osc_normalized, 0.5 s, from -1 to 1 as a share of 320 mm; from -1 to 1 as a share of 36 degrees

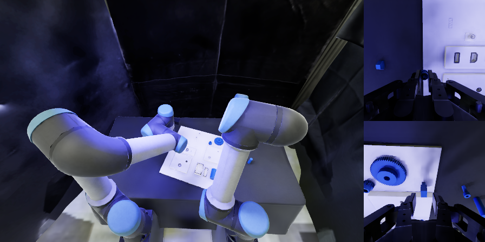R 456 -273 64, -50 15 -85, -29 -96 0, 29. L 437 110 79, -1 0 -100, -33 -94 0, 12. Camera -120 5 932, 65 3 -76, 2 -100 -2

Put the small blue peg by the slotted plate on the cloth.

[0.001, 0.000, 0.000, 0.000, 0.000, 0.000, 0.32, -0.021, 0.272, -0.089, 0.000, 0.000, 0.000, 1.00]
